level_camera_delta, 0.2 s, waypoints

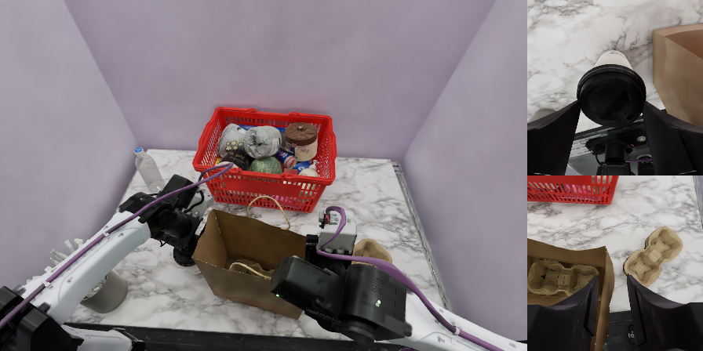R 133 542 227, 15 51 84, 99 -7 -13, 36. L -209 683 318, 13 95 29, 91 0 -42, 77. Camera 833, 0 76 65, 100 -1 0

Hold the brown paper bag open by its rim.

R496495500502501506499 L500500500500500500497
